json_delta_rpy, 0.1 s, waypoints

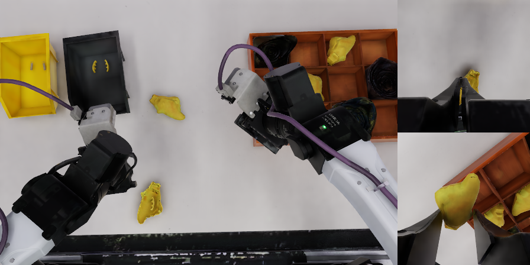R 316 -146 126, 32 29 -90, 81 -57 11, 43. L 228 137 113, 45 -12 -88, 12 -97 20, 4. Camera 155 -8 863, 19 0 -98, 0 -100 0

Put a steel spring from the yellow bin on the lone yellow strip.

{"right": {"position": {"x": 20.2, "y": -29.1, "z": 2.2}, "rotation": {"roll": 0.9, "pitch": -1.9, "yaw": 9.2}, "grip": 0.00}, "left": {"position": {"x": -43.2, "y": -38.1, "z": -8.1}, "rotation": {"roll": -0.9, "pitch": -0.1, "yaw": 1.0}, "grip": 0.00}}
